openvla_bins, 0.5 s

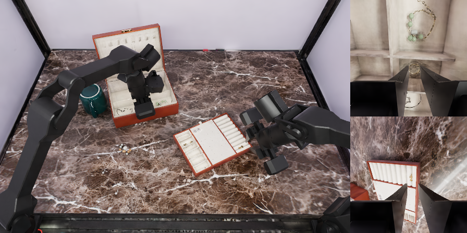R 229 86 735, -23 29 93, 39 90 -18, 19. L -115 -43 878, 7 49 87, 30 82 -49, 16. Camera 721, 0 -58 -82

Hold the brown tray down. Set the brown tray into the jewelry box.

128 128 128 128 128 128 55 128 128 127 128 128 128 91
